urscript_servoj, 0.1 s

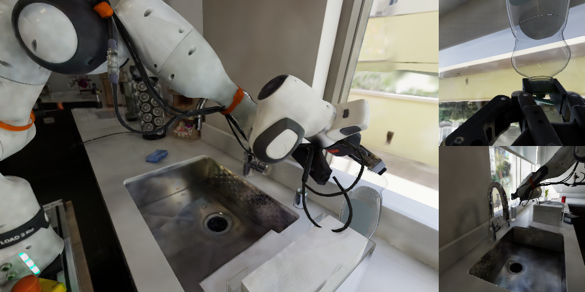R joints -33 40 -1 -91 3 187 -3, 726 -504 224, 68 -47 -57, 57 82 0, 28. Camera 153 -600 475, 57 71 -41, 78 -63 0
servoj([-0.5833, 0.7032, -0.0200, -1.5803, 0.0553, 3.2723, -0.0477])
rq_move(176)

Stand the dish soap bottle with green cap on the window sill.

servoj([-0.5914, 0.5263, -0.0197, -1.6198, 0.0521, 3.1291, -0.0556])
rq_move(254)
